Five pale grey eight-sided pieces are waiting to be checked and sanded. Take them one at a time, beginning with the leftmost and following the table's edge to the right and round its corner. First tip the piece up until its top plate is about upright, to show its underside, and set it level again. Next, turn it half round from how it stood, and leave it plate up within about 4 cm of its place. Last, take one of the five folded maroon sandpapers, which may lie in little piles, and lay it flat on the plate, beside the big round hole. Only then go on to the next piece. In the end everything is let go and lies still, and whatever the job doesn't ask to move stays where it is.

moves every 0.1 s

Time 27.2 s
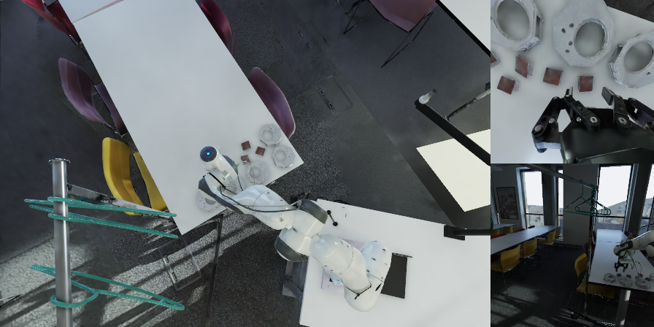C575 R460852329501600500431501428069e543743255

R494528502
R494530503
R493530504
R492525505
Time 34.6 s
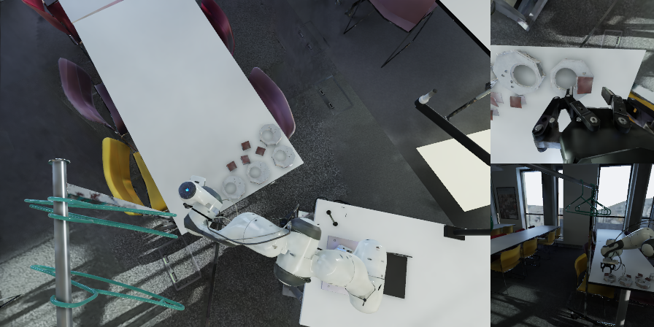C575 R440846294499600501418500443068e539736239

R529492520499459498482
R535496525498449498482
R538498528498442499486
R538499530498439500500
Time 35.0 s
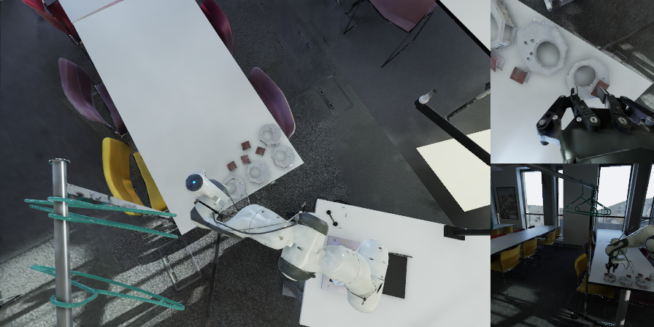C575 R450845301502600501455502411050e543731243

R537499529499437500500
R536498529499437501500
R534498527499439501500
R532498526499442501500
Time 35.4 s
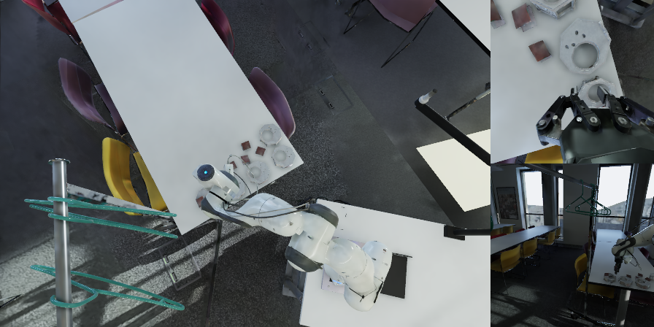C575 R461845310502600501516501401050e549727250

R528500524499448501500
R524502521499454501500
R519506518499463501500
R515509515499470501500
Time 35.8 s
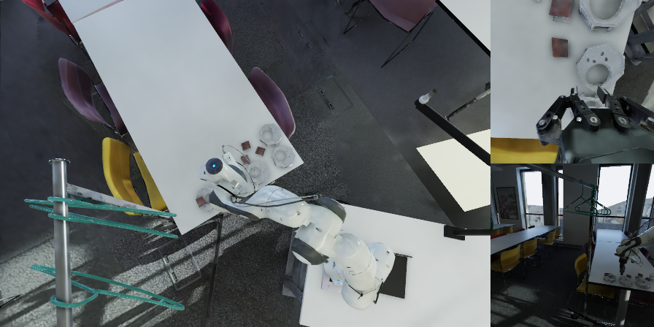C575 R468846315502600501557499418050e554725255

R509509511500480502500
R505508509500486502500
R501505507500492502500
R500502507500495501500
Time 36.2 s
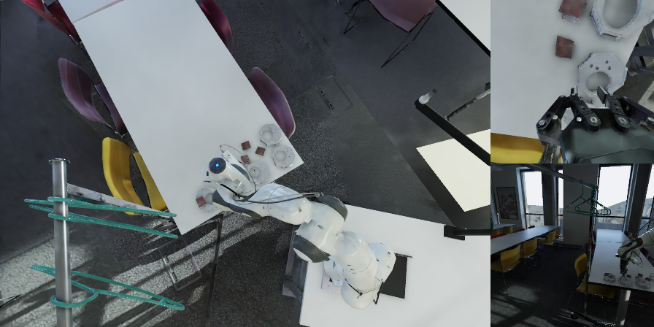C575 R470848316501600500568500426050e555725256

R499501507
R499500508
R499500508
R499500508
